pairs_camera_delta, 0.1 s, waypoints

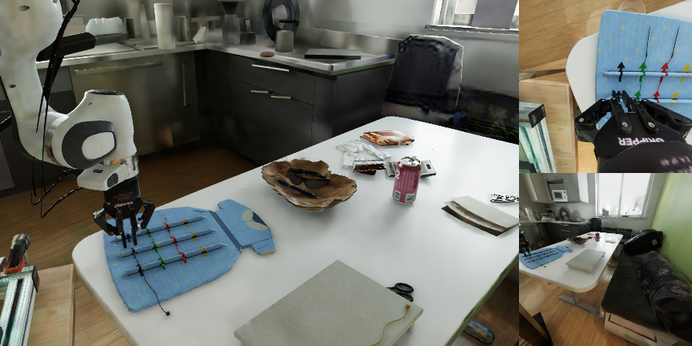R -301 156 917, 0 91 42, 89 -19 41, 20. Camera 572, 0 -90 -44

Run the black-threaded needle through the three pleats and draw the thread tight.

position x=+4 y=+5 z=+2 rotation rx=+1.1 ry=+0.2 rz=+0.1 grip=-1
